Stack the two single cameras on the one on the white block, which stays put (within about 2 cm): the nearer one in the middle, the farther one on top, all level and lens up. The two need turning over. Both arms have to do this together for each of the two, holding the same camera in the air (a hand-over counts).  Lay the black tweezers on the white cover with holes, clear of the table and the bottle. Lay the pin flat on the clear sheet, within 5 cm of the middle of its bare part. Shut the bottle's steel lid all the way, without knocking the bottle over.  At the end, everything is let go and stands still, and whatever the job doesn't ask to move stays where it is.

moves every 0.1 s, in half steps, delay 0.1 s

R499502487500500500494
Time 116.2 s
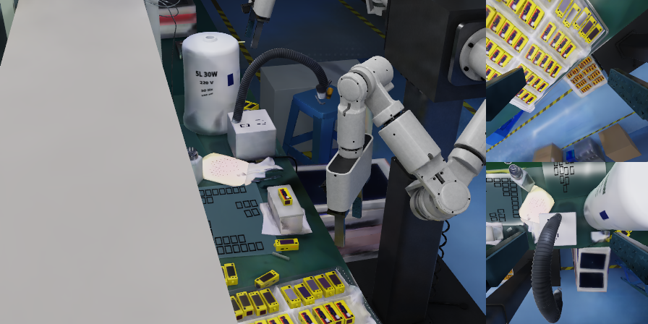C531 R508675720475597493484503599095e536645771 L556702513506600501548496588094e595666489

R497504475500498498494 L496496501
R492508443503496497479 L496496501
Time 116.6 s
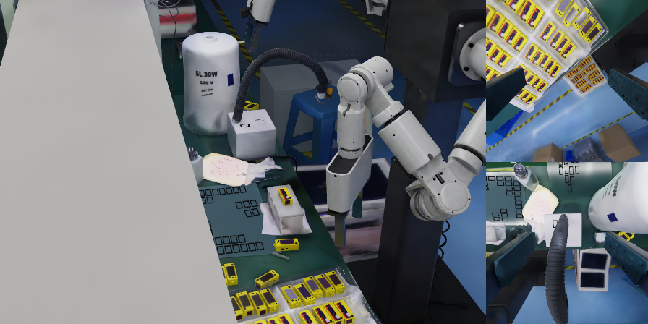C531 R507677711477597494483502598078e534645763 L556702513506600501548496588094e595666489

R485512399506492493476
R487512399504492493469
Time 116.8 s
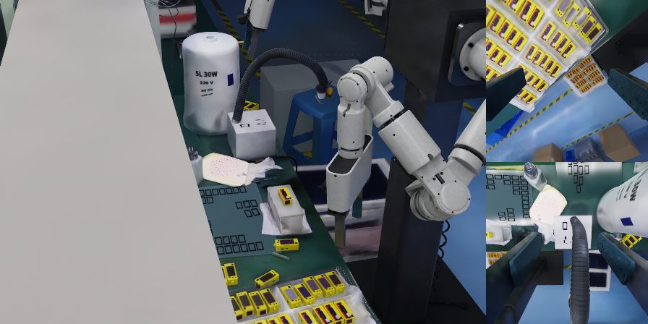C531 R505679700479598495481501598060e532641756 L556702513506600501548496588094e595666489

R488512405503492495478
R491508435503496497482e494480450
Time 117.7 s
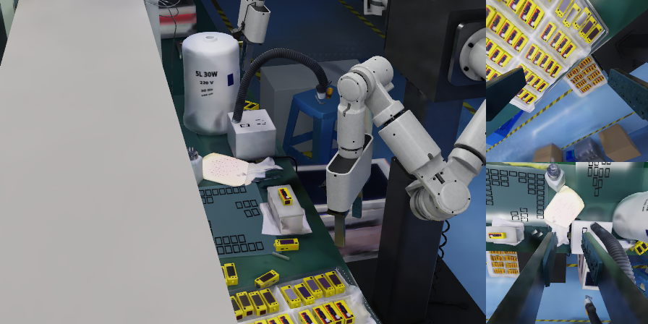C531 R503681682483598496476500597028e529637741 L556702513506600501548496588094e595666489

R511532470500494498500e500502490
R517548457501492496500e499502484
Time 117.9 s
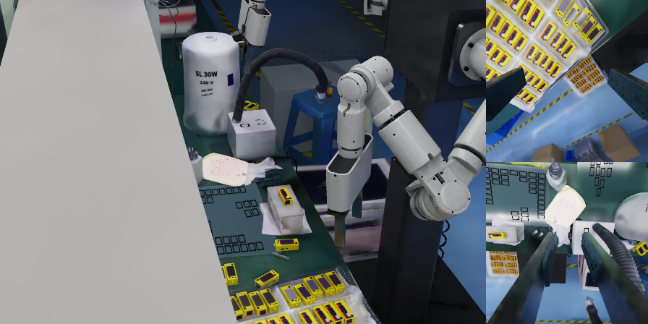C531 R503684680483598496475500597028e529638740 L556702513506600501548496588094e595666489

R526564444501490496500e500502480
R533576442501488496500e501502478
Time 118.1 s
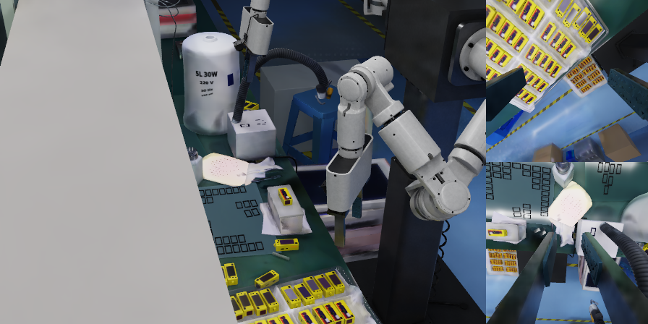C531 R505690675485599495472500596028e529638738 L556702513506600501548496588094e595666489

R539588441501488494500e501502476
R544596446502492492500e502500474
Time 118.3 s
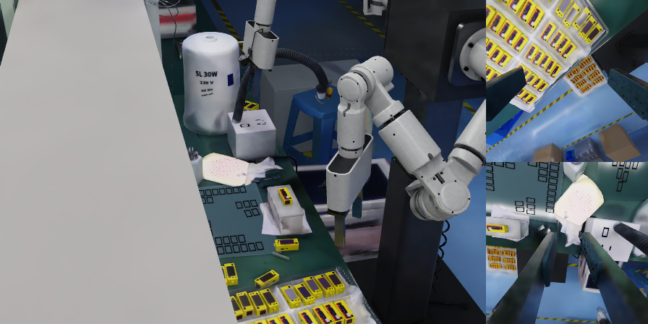C531 R509699668487599495468500595028e529638736 L556702513506600501548496588094e595666489

R547602453502494492500e502498472
R547606463502494492500e502496472
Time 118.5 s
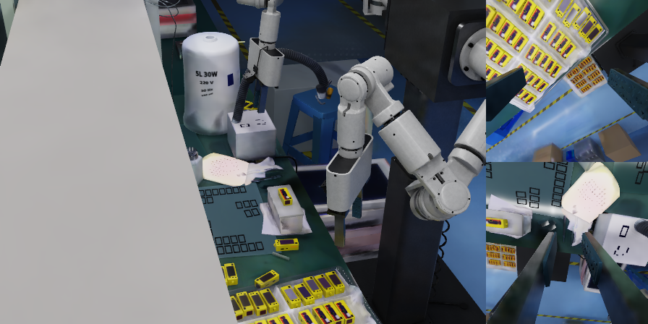C531 R514709662490599495465501594028e529638733 L556702513506600501548496588094e595666489

R545608473501496494500e502494472
R538602484501500496500e502494472
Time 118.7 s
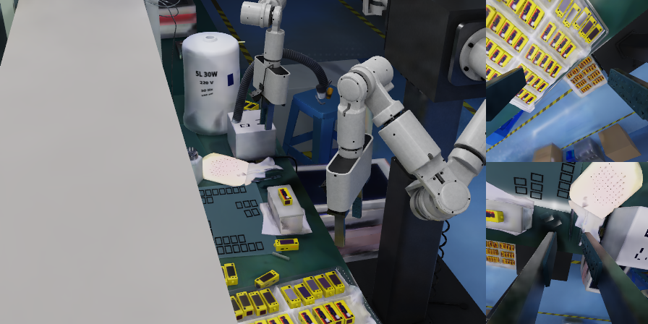C531 R519721659493600495464502593028e530638730 L556702513506600501548496588094e595666489

R532600495501502496500e502492470
R522592505502504498500e504490470
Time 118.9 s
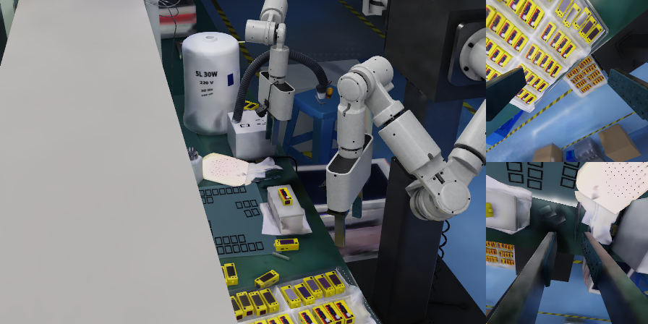C531 R523732657494600496464502593028e530637727 L556702513506600501548496588094e595666489

R510580510502504502500e504488470
R501568513502504502500e504488472
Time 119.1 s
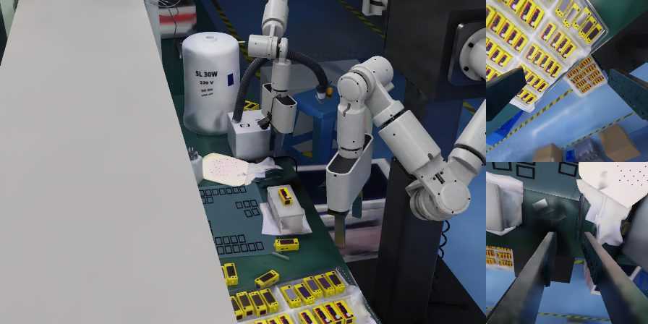C531 R525742658495600496466502594028e530636724 L556702513506600501548496588094e595666489

R492558517501506504500e503488476
R486546516499506504500e504490480
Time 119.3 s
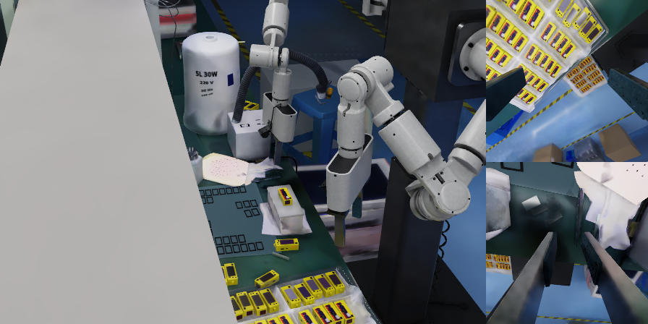C531 R525749660493600497468501595028e531635721 L556702513506600501548496588094e595666489

R485534513499504504500e503492484
R486524509e503494486
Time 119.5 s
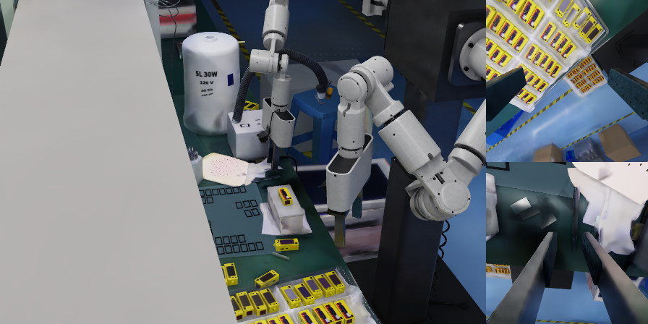C531 R524754661492600497470501595028e531634719 L556702513506600501548496588094e595666489

R491512506e502496492
R497504503e501498496
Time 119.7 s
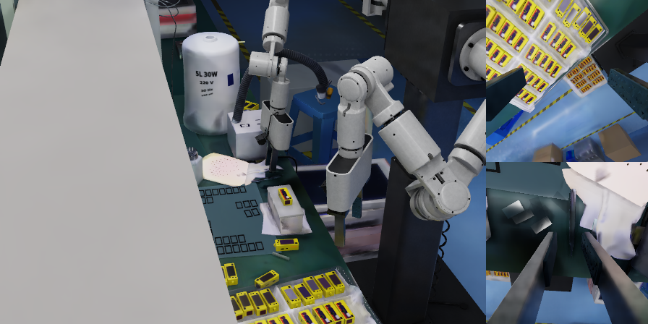C531 R523756662491600497471501596028e531633718 L556702513506600501548496588094e595666489

hold
hold
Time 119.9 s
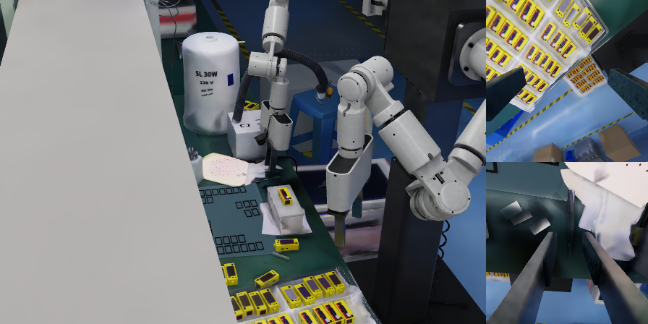C531 R522756663491600497470501596028e531633718 L556702513506600501548496588094e595666489

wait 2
R505510503 L495508513
R510522508 L492514527
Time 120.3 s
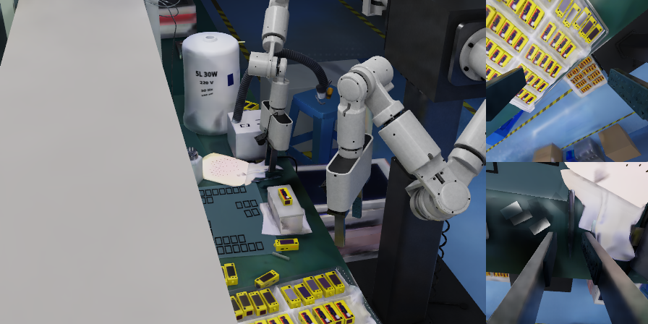C531 R522756663491600497471501596028e531633718 L556702514506600501548496588094e595666489

R511534506 L482530555500498498488e486494509
R505542505 L473542578500494498488e477494520
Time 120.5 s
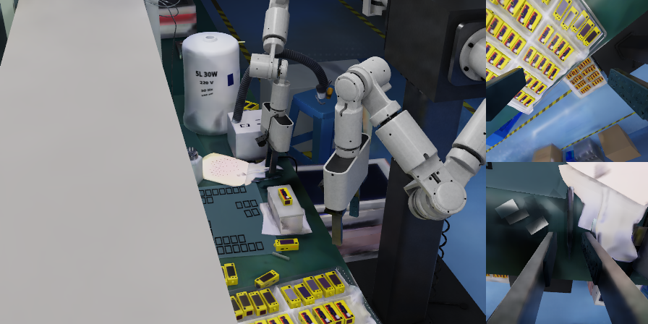C531 R523759663491600497470501596028e531634718 L554705518506600501547496588091e594667491

R503540503 L470550592499486496485
R502532500 L469554596498480491489
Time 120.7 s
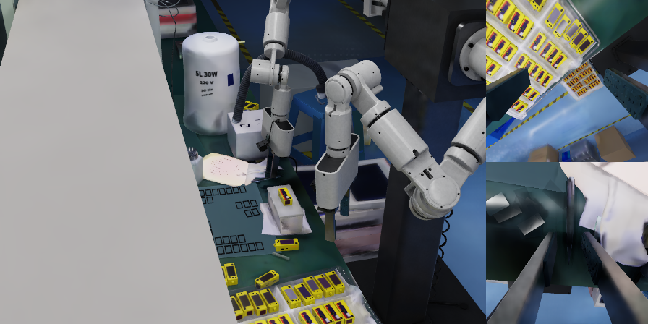C531 R524763664491600497470501596028e531637717 L551709526507600501544496590081e591667494

R502518500500500502473 L469558596495476495485e461514565
R502506500500500502473 L469558596492474500488e467514569
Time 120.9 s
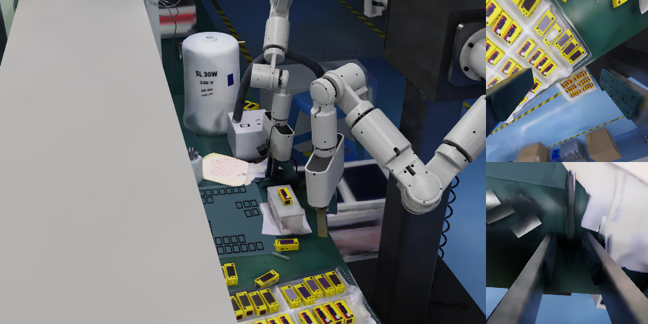C531 R524766664491599497471501596022e531640716 L548715537510599501535496593072e586669502

R500502500500500500484 L469562596490472510484
R500500500500500500495e498510508 L469566596490470518488
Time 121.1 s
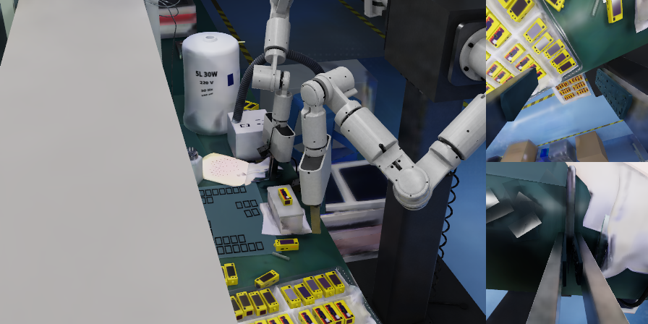C531 R524767664490599496471501596006e532640716 L544722547508600498525500597062e583671509

R500500500500500500495e498510508 L470570592494470529485
R500500502500500500495 L471572590498472538489
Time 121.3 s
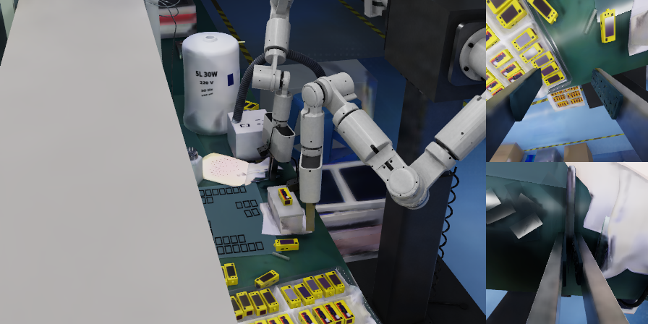C531 R524767663490599496470501595006e531641717 L541729557500600495512505599052e583677516

L474578584504476540494e553604567
L473584578506478540500e571612568
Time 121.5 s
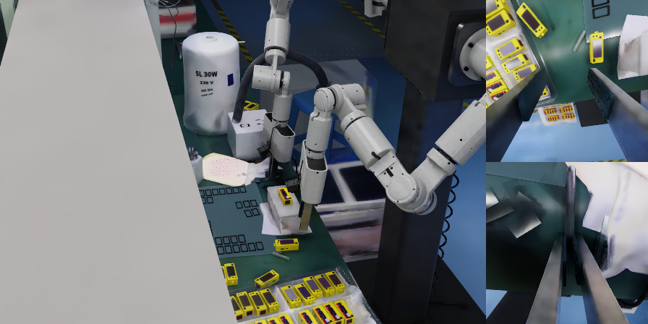C531 R524767664490599496470500595006e531641717 L537737566485599494501506600046e586685522

L482590566508484530500
L488592548506492520500
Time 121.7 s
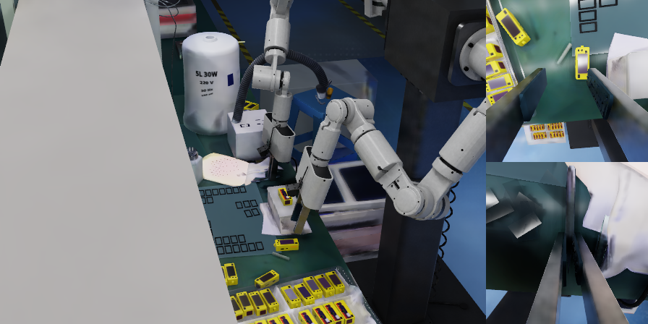C531 R524767663490599496470501595006e531641717 L535746574472596495493503600045e593696528

L495570525502496509500e552550536
L500544510e543540538
